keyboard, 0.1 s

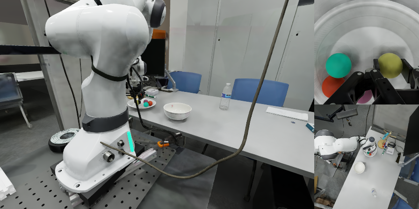R -155 370 1018, -1 100 -1, -88 0 48, 39. Camera 405, 0 36 93, 100 0 0

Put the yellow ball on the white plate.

-
